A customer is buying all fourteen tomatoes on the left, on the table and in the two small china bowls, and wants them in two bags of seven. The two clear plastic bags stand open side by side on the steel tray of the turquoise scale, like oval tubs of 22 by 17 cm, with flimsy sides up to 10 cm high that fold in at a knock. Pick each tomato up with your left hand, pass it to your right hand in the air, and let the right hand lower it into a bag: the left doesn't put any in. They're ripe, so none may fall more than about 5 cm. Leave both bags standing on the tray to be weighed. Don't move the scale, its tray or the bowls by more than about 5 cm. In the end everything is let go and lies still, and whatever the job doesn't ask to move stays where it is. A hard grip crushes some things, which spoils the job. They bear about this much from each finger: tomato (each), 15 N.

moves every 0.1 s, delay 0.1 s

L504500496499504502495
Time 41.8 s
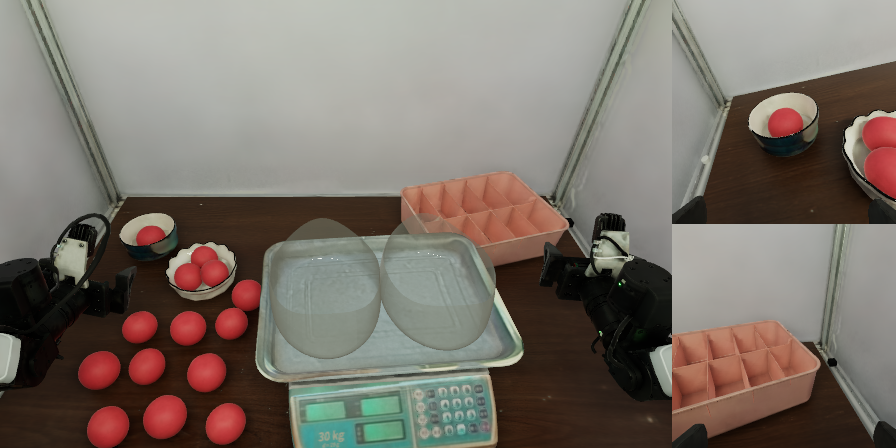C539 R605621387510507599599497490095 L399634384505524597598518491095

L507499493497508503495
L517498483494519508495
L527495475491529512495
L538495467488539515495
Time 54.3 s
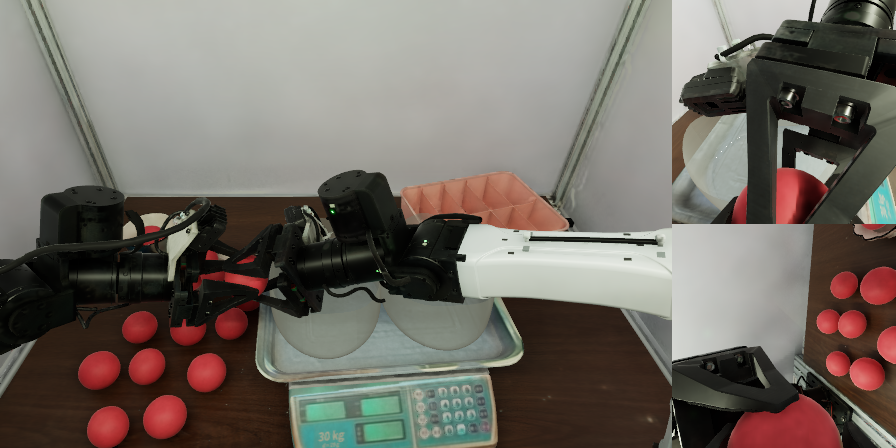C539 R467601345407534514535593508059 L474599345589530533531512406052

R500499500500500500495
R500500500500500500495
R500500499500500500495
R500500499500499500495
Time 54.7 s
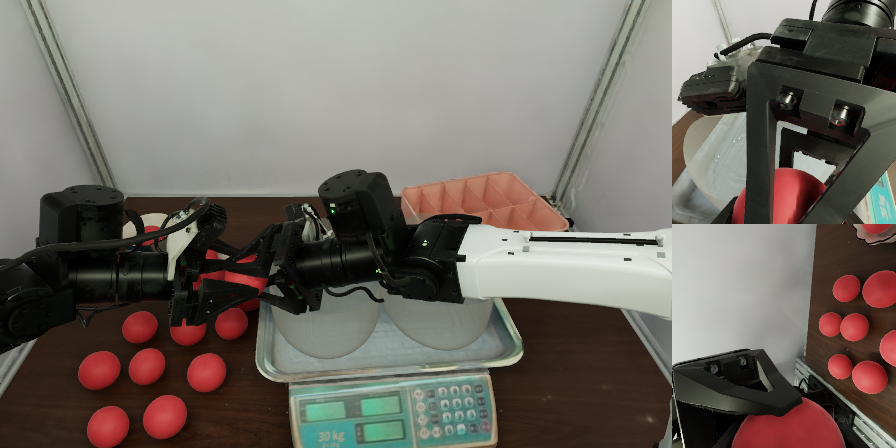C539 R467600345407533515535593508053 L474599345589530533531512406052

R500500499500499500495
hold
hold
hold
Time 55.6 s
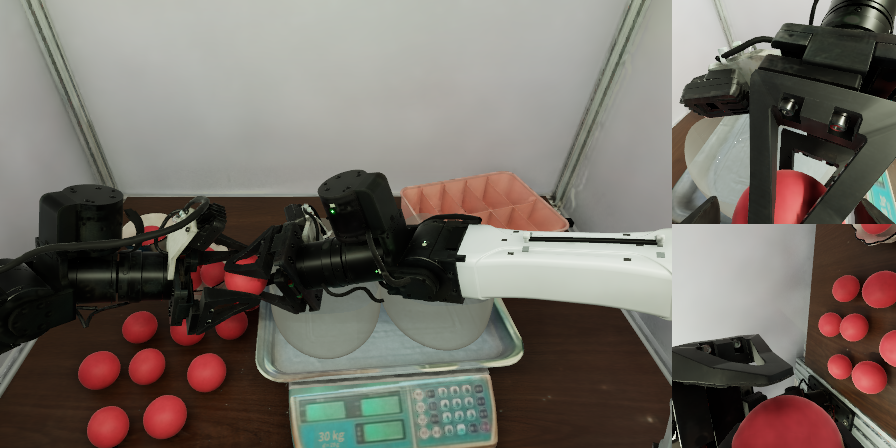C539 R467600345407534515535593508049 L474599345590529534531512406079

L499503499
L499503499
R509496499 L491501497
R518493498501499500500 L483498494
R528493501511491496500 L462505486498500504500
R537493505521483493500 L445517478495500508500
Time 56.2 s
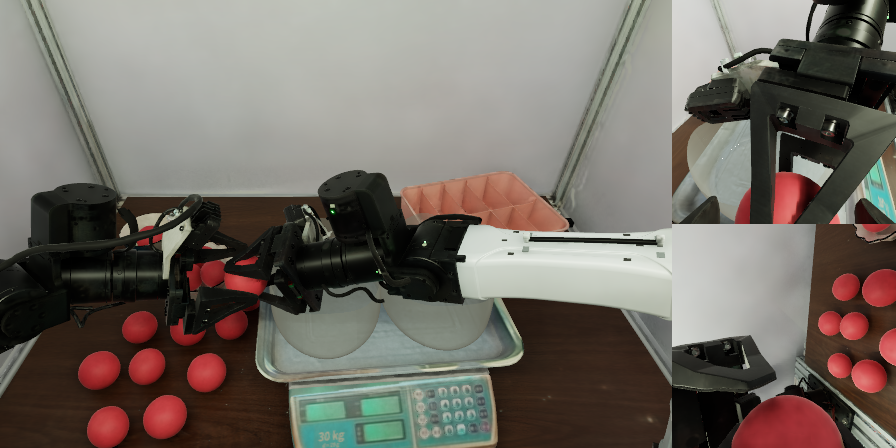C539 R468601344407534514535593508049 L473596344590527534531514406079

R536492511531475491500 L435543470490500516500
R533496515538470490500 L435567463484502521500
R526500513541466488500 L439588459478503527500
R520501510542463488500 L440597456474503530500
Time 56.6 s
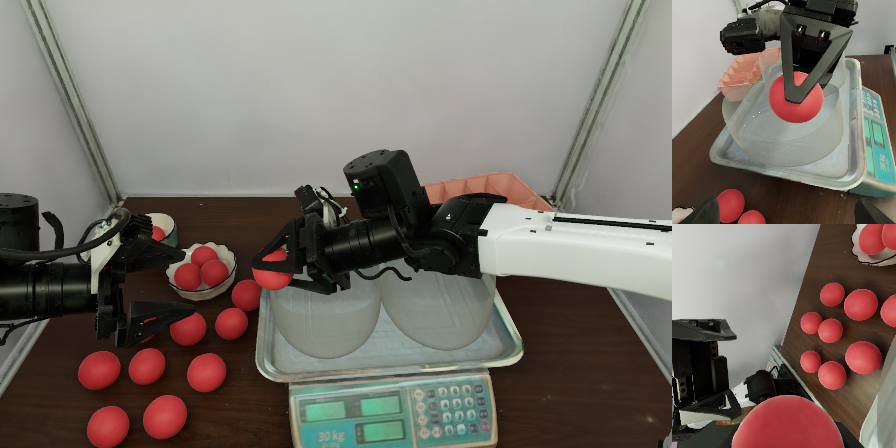C539 R476599349408539505538585537049 L453600340584535541537519409079

R517509510542462486500 L446598454472504533500
R520520510541462484500 L451594452472504534500
R523524510540462483500 L462583457474504532500
R525522510540462483500 L467574465476502531500
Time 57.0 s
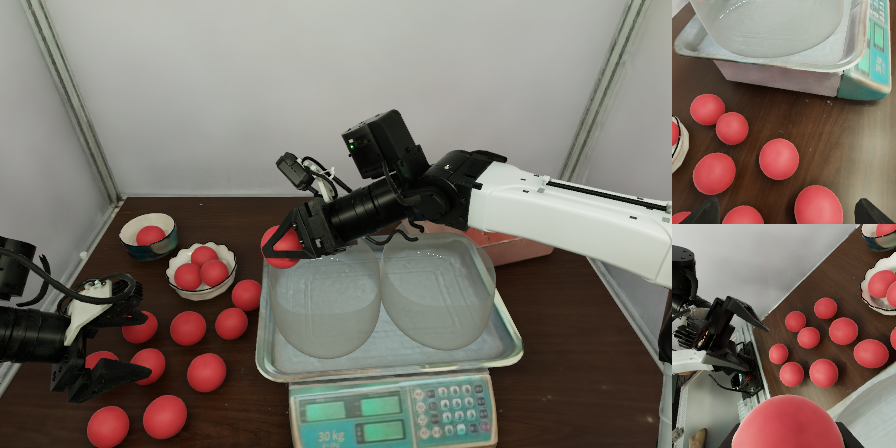C539 R478597354413548494526557578049 L436624332568565533535511407079

R525519509538463484500 L476555474481501525500
R526518508537464484500 L482541480485500520500
R526519505532468485500 L487527484488500513500
R525519505527472485500 L490518486490499508500
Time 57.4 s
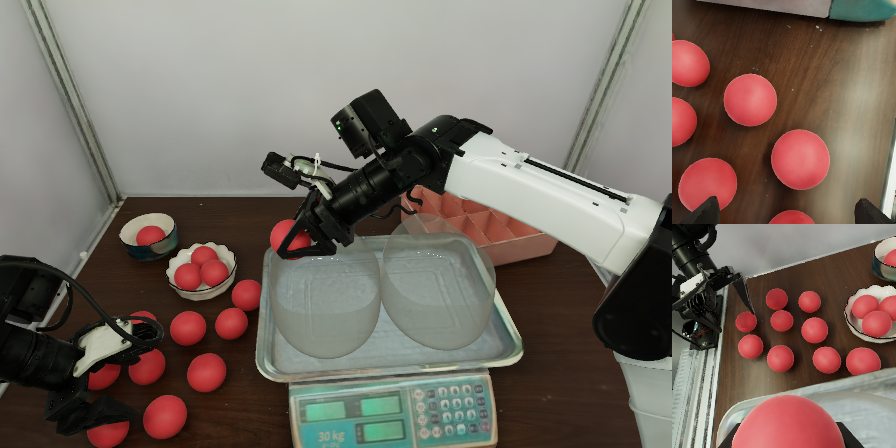C539 R480599359421561489502520598049 L431638327552582523531507405079

R523518504520480487500 L493514487491498505500
R521515503514485489500 L495512487491498503500
R520514501508491491500 L495511486491499503500
R516509501504495493500 L496511486491499502500
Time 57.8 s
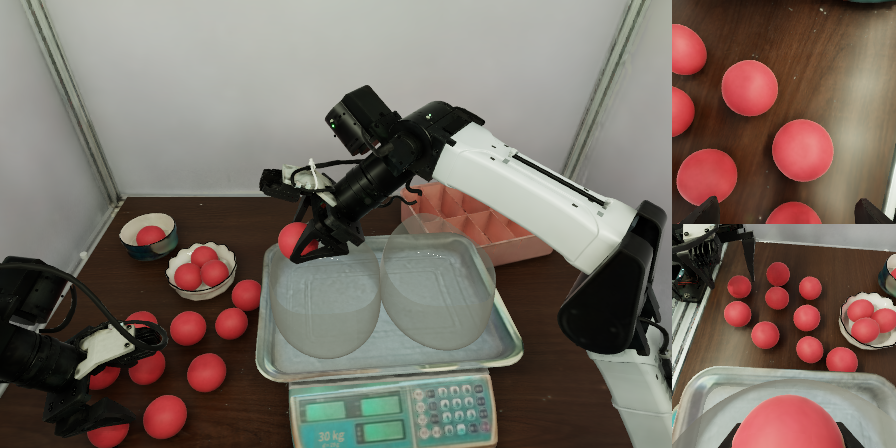C539 R483602359429569488483500599049 L430639327549584523531507405079

R513507502501498495500 L497510487492499502500
R511505502500499496500 L498507490494499501500
R511506503499500496500 L498503494497499500500
R510505503499500497500 L499500498
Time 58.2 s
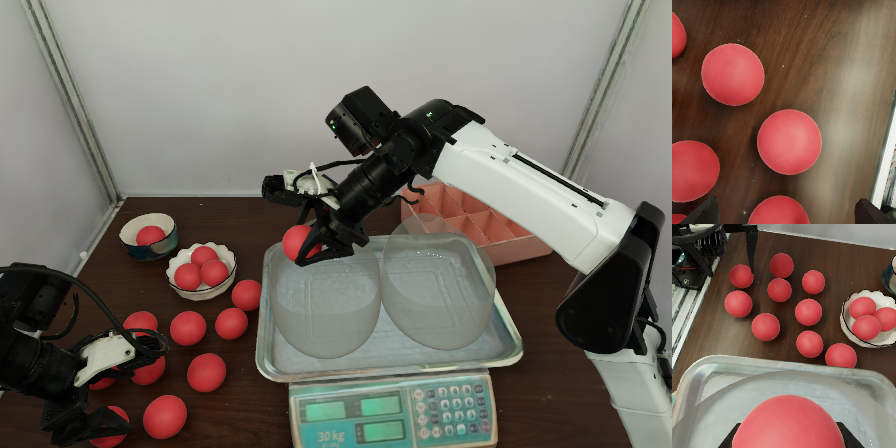C539 R484603359431571488479497598049 L429642324547586517532502405079

R509505503499501497500
R506503501
R503503499
R501502498
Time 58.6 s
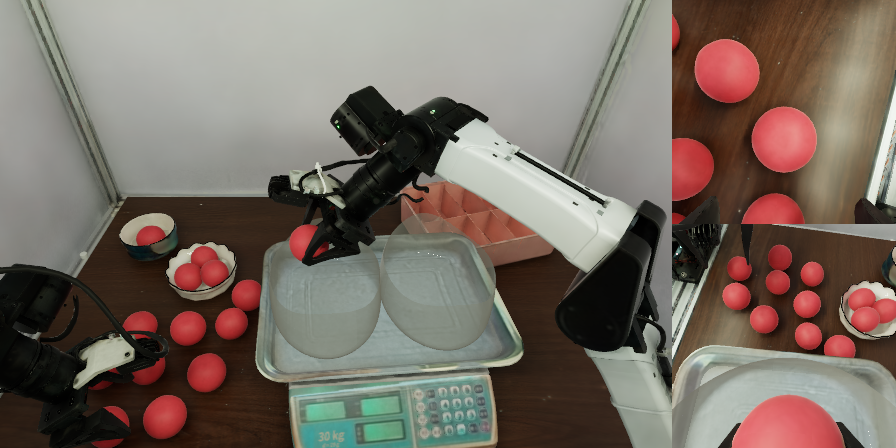C539 R486604360433573488480498598049 L429642323547587516532500405079

R500501498
R500501498
R500501498
R500501498 L502499501
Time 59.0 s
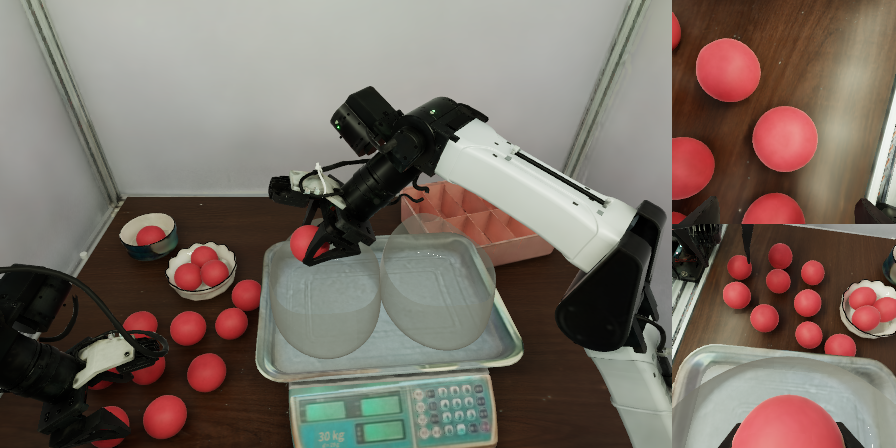C539 R487604360433573488480498598049 L428642324547587516532500405079

L502499501
R500499498
R499497499
R499496499
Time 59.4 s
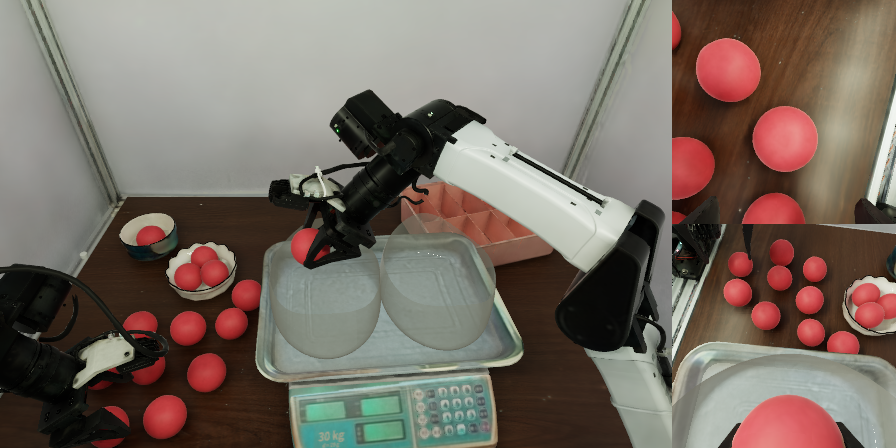C539 R487606360434574487480499598049 L428642324547587516532500405079

R499494500
R499494500
R500494501
R500494500
R500494501
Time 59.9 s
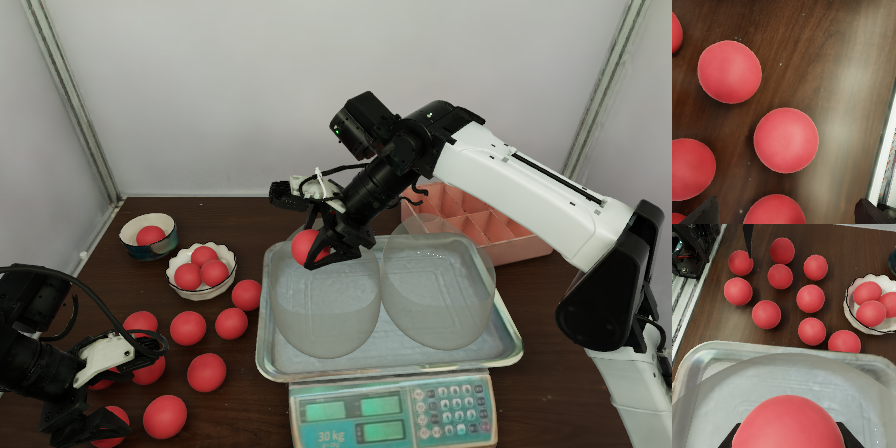C539 R487606360434574487480500598049 L429642324548586517532501405079

R499494500
R499495500
R499504499499499499500 L503507501
R498513499498500497500 L507513502
R497533498495500492500 L512521503
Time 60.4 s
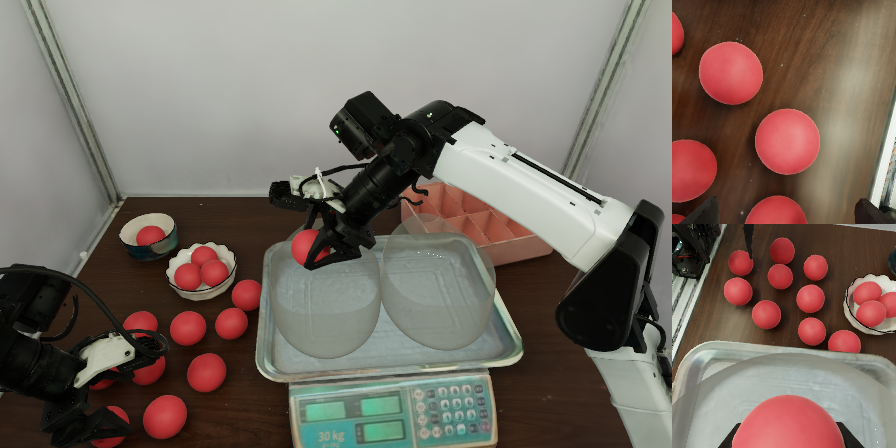C539 R487606360434574487480499598049 L429643324548586517532501405079

R496553496492500487500 L516525506
R494566494490500485500 L515526509
R491577491488500483500 L513525513501497502500
R491572488488500484500 L510521515502496502500
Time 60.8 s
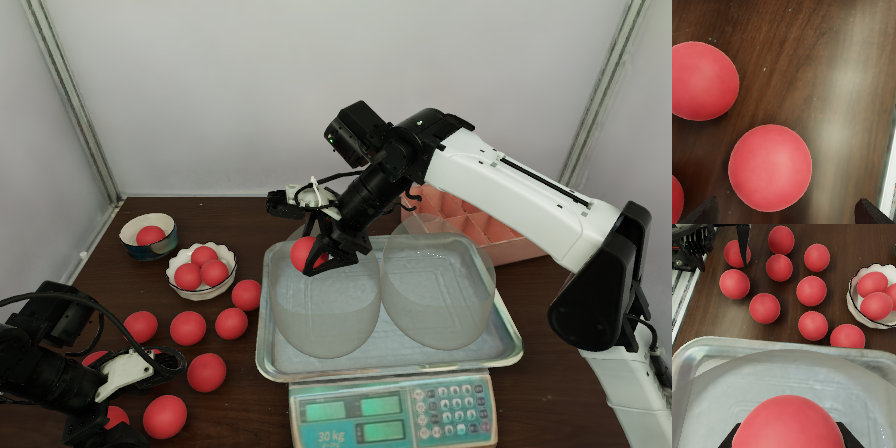C539 R486613360438577486480502598049 L434650323550586513529498404079

R492563487490500486500 L509518515503496502500
R495550489492501489500 L507515513504496502500
R497542491493501491500 L506512512504497502500
R498534493494501493500 L504508510504497502500
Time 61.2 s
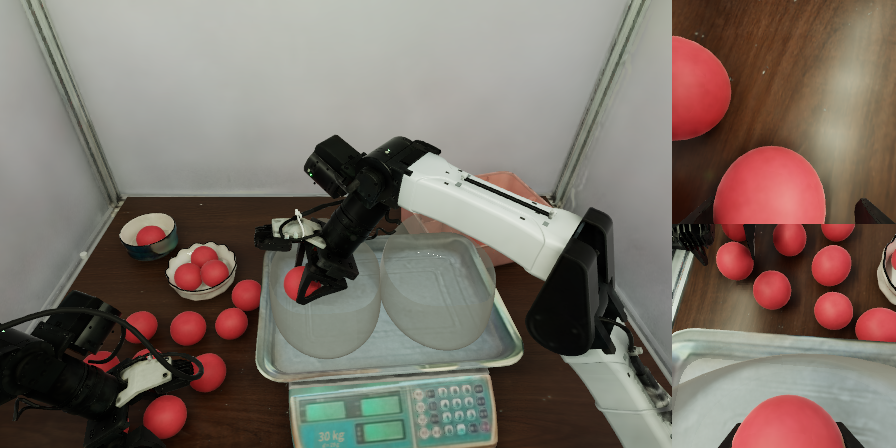C539 R484624358444581481480509598049 L437657324549586513530497405079

R499530495495501494500 L502505509503498503500
R499529496495501494500 L500504507503498503495
R500528495495500494500 L499503506502498503495
R499526495495500494500 L498503505502498503495
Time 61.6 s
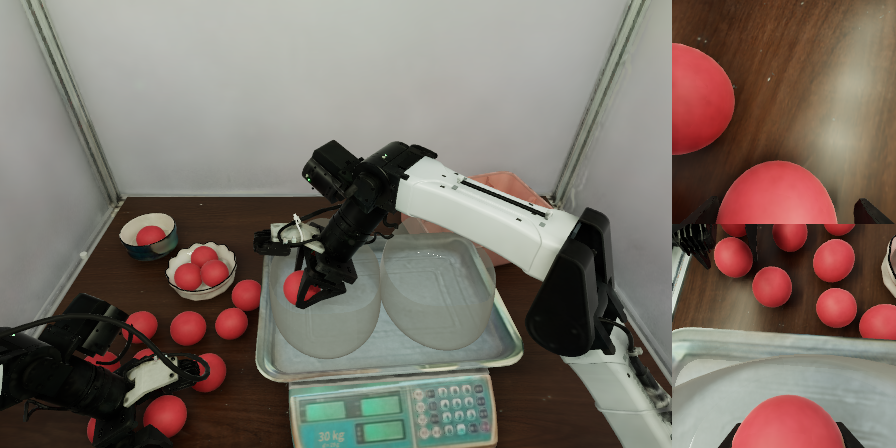C539 R484626358445581481481510598049 L438658326549586514531498405077

R499526495495500494500 L498502504501498503495
R500524495495500494500 L497503503501499503495
R501516496497500496500 L497503502501499503495
R502504497 L498502502501499503495
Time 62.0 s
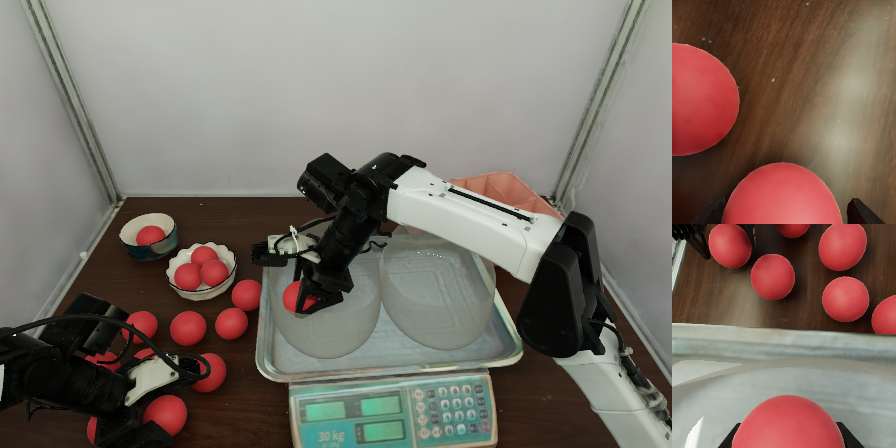C539 R483632357448583478481514597049 L438658326549586515531499405070

R502497498 L499501501501499502495
R502496498 L499501501500499501495
R502497498 L499500501500500500495
R502496498 L499500501500500500495
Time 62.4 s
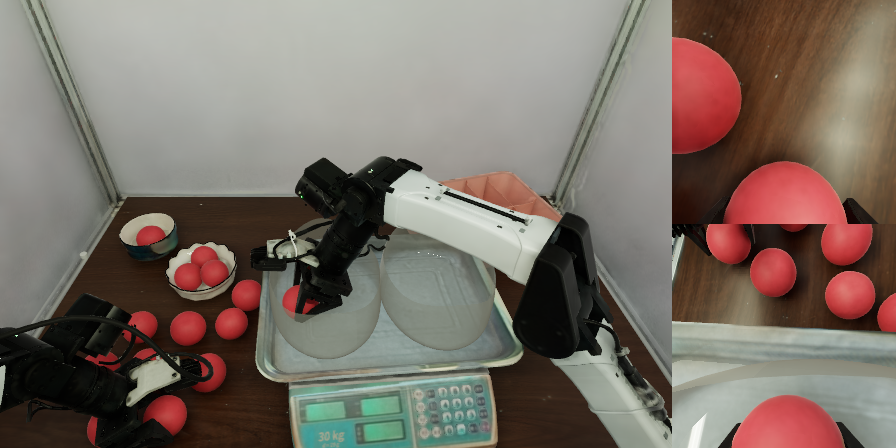C539 R483633357449583478481515597049 L438659327547587516532500405064

R502497499 L500500500500500500495
R502496499 L500500500500500500495
R502496499 L500500500500500500495
R501496499 L500500500
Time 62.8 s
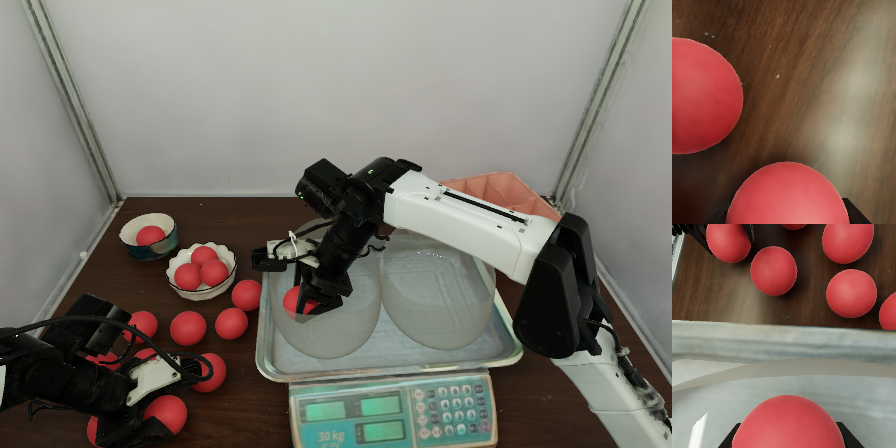C539 R483634357449583477481515597049 L438659327547587517532501405058

R501496499
R501496500 L500500499
R501496500 L500500499
R500496500
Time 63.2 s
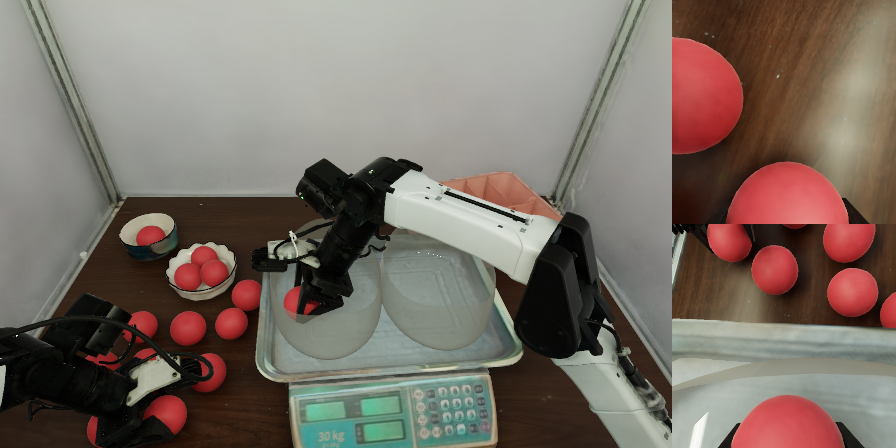C539 R483634356450583477482515597049 L438659327547587517532501405057

R500497500
R499497501
R499497501
R498498501
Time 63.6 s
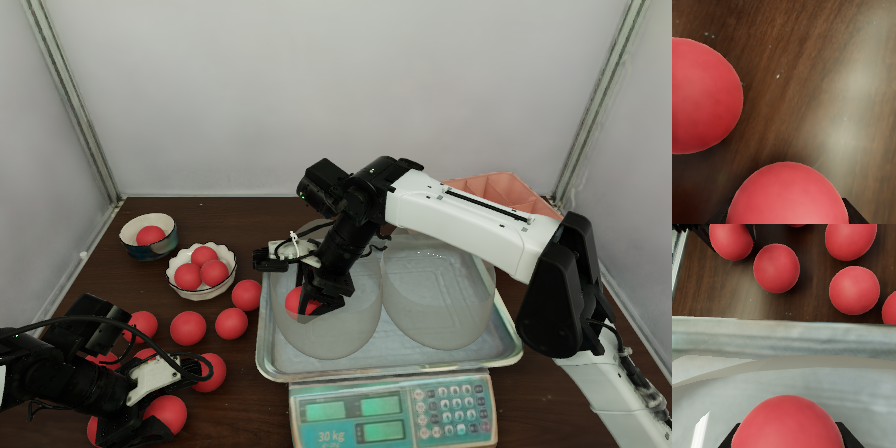C539 R484633356450583477482516597049 L438659327547587517532501405057

R498498501
R498498501
R498498501
R498498501
R498498501500500501509 L498493500
R498498501500500501509 L496487499
R500493503501500502506 L495470499500500498500
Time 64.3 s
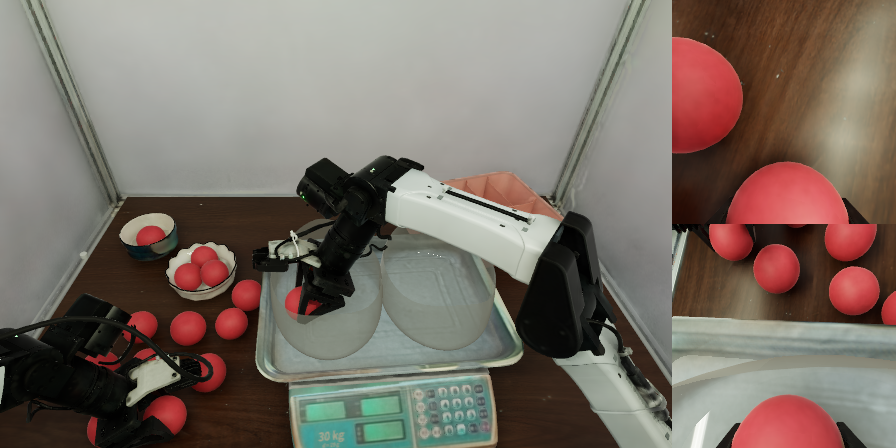C539 R484633356450583477482516597051 L438659327547587517532501405057

R502487504 L495453501503501495500
R506471508503500505500 L509431510510502483500
R510457511505500508500 L524419511514505472500
R512439508505503514500 L541417512515508466500
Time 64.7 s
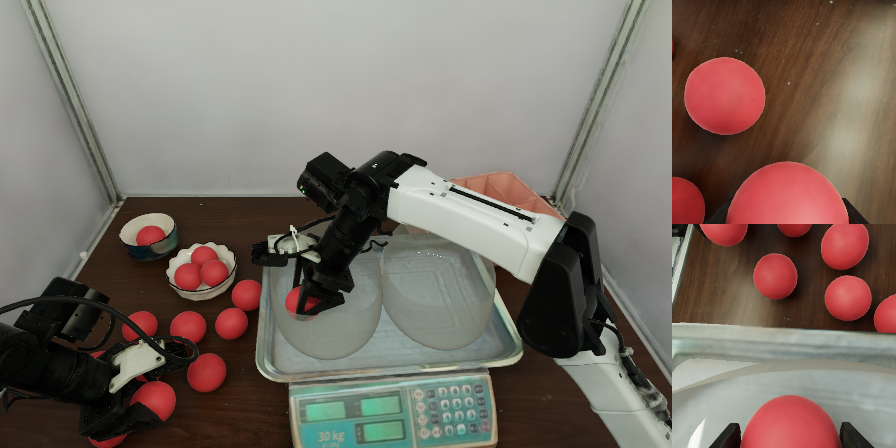C539 R483629356448583479481513597057 L436647328551583522535504406057

R512424506505506520500 L552415515515509464500
R509431499493515522523 L561414521515508465500
R503445495482523523523 L567411527516507466500
R495469492470529520515 L568412532515505468500
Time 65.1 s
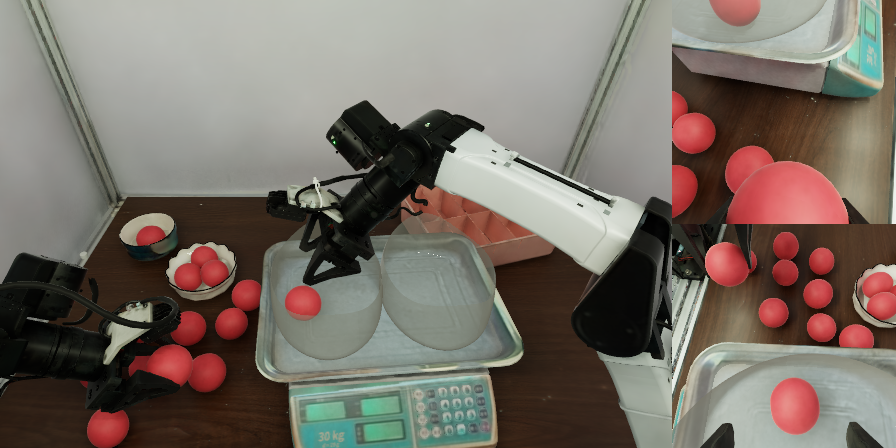C539 R487605356433573487486505599072 L448629331572563528532506405057

R490486493463531517500 L566413535515503470500
R486492495460532516500 L557421534514501474500
R486491493459533516500 L549426531514500477500
R487489492458533516500 L535436526514499482500
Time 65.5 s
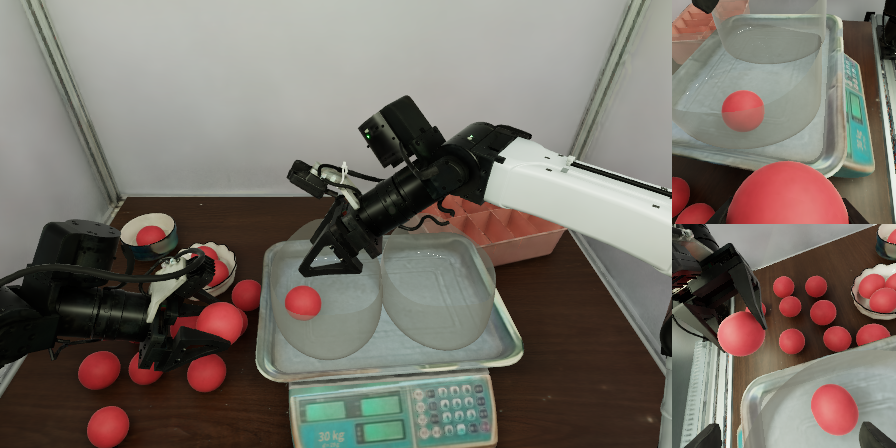C539 R489599352420559490513534593079 L466615338584546527528505404057

R486486489459532516500 L526444522513498485500
R485487490459532516500 L517455516511498488500
R486491493459533514500 L511464512510499491500
R487496496460532512500 L508468510509499492500
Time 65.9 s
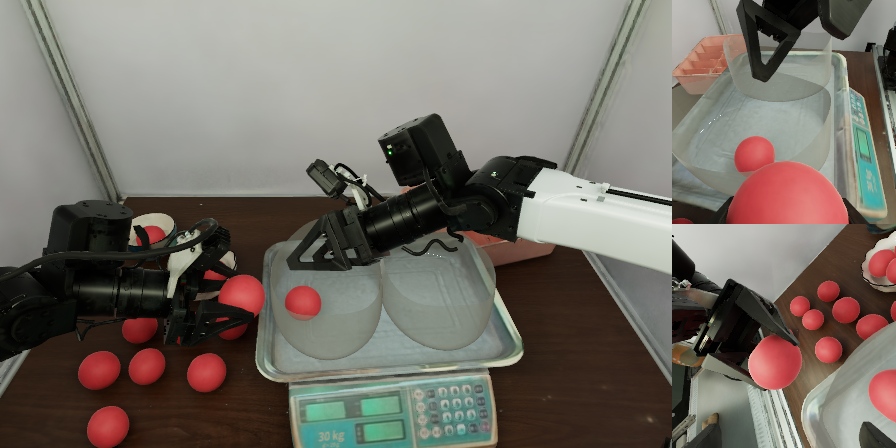C539 R487595346411545495530568567079 L472607342588538530530506405057

R487499499463531511500 L507469509509499493500
R487501502468528510500 L506470509509499493500
R488504504472525508500 L506470508509500493500
R486506507477521507500 L506473507508500494500
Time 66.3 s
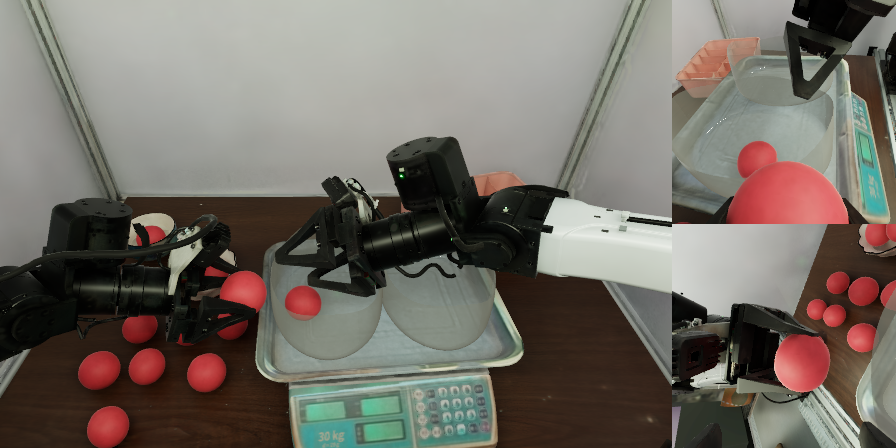C539 R485593341407537504536588532079 L473605343588536531530508405057

R484508509482518505500 L504481505506500495500
R479513511488513504500 L502491503503500498500
R475518513492509502500
R470523515496507500500
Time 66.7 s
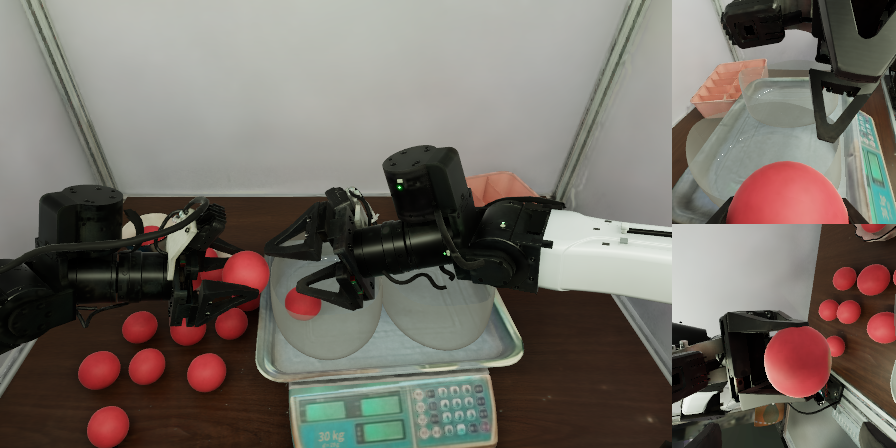C539 R482591340406532511534593512079 L474599345590529533531512406057

R466527517497505499500 L500502499
R465522516499504500495
R466515515500504501495
R472512514501504501495
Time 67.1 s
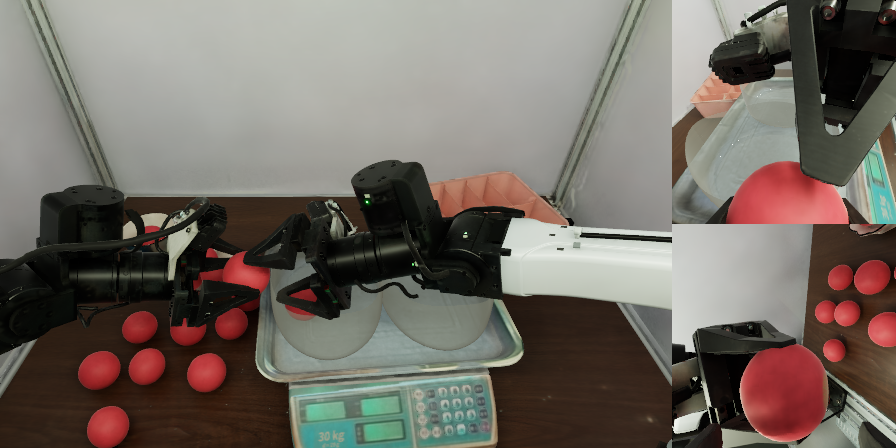C539 R475597342407535511536593508077 L475599345590529533531512406057

R476511513501503501495
R483511512501503501495
R487511511501503501495 L499502499
R489510511501503500495 L499502499
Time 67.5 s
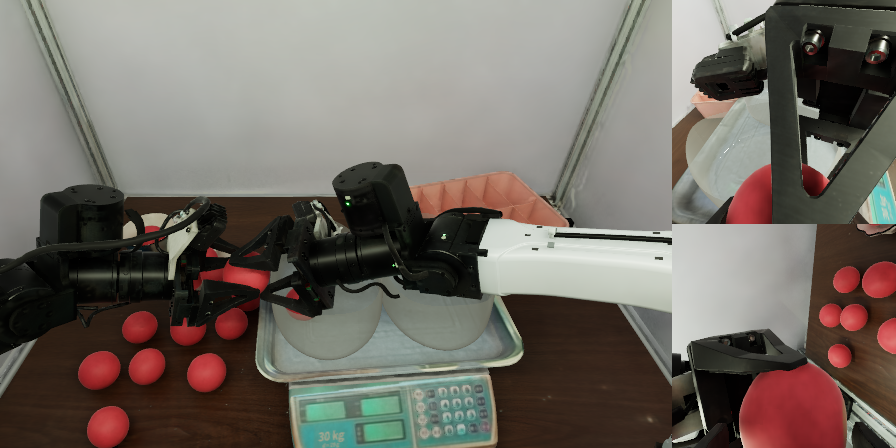C539 R471598343407534512535593508070 L475599345590529533531512406057

R489510510501503500495 L499502499
R489511510501503500495
R490511509501502500495
R491510508501502500495
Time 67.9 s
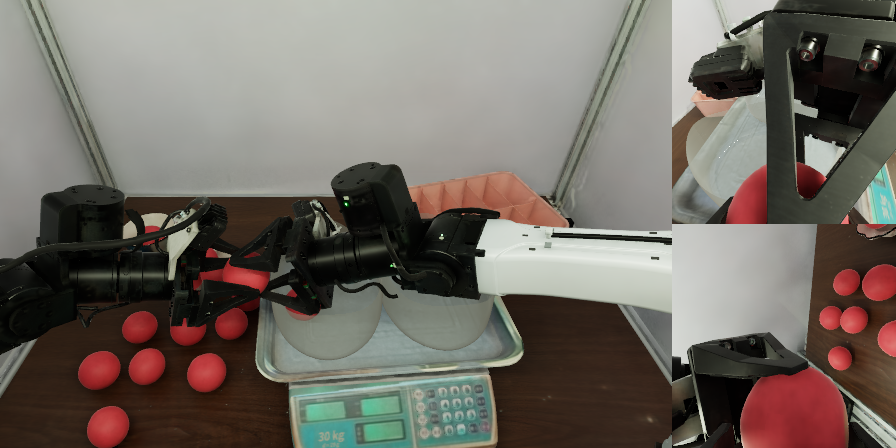C539 R470598344407534513535593508064 L474599345589530534531512406057

R494505505500501500495
R498500503500501501495
R500499502500501500495
R501500500500500500495
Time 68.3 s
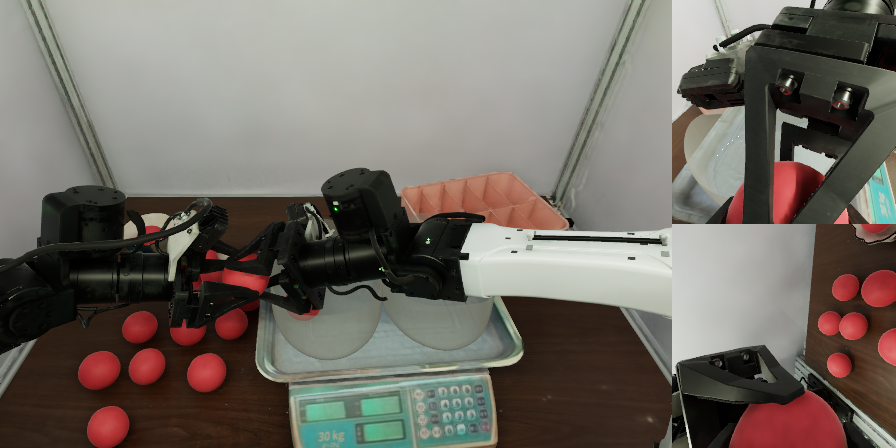C539 R468600345407534514535593508057 L474600345589531533531512406057

R501500500500500500495
R501500500500500500495
hold
hold
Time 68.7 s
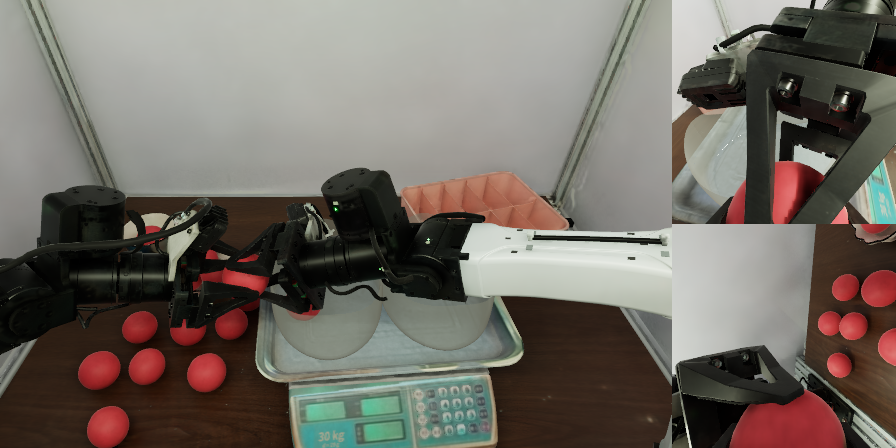C539 R468600345407534514535593508054 L474600345589531533531512406057

hold
hold
L500499500500501499519
L500499500501501499519
L500499500500500499514
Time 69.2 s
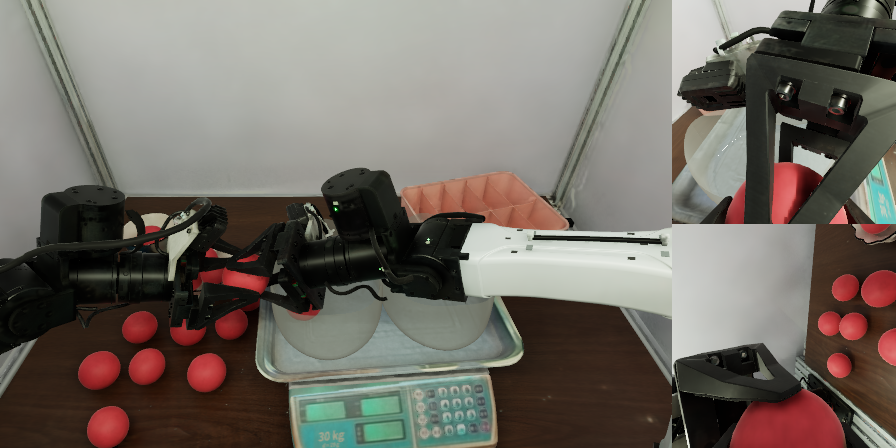C539 R468600345407534515535593508053 L475599344590530533531512406068

L499503501
L499506502
L499507502
R509498499 L491504499
R517495498501499499500 L482501496
R529494503509494492500 L461505488497500504500
